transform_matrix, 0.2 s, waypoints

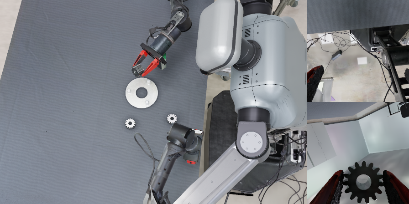R 356 -25 268, 56 80 -19, -73 59 35, 42. L 116 221 154, -33 -2 -94, -13 -99 7, 90. Camera 263 444 1408, 3 -29 -96, -99 -11 0
right matrix: -0.393 -0.727 0.563 0.356 0.053 0.594 0.803 -0.025 -0.918 0.346 -0.195 0.268; gripper: 0.042
left matrix: 0.934 -0.129 -0.332 0.116 -0.144 -0.989 -0.022 0.221 -0.326 0.068 -0.943 0.154; gripper: 0.090

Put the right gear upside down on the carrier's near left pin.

right matrix: -0.308 -0.785 0.537 0.360 0.017 0.560 0.828 -0.025 -0.951 0.264 -0.159 0.273; gripper: 0.027
